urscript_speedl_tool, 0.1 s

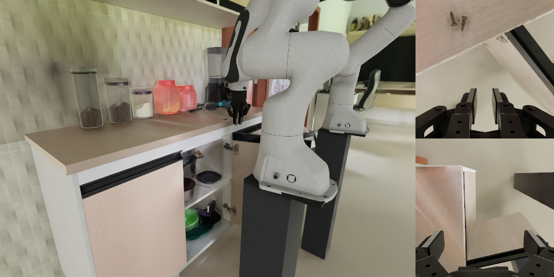R 447 -80 1371, -2 100 0, 76 2 -65, 85. L 148 227 1057, 2 99 11, 91 -6 41, 18. Camera 603, 0 29 96, 100 0 0

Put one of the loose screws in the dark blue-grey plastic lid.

speedl(in_tool([0.000, 0.000, 0.000, 0.00, 0.00, 0.00]), a=5) # right
rq_move(0) # right
speedl(in_tool([0.162, -0.042, -0.106, 0.10, -0.20, 0.18]), a=5) # left
rq_move(200) # left
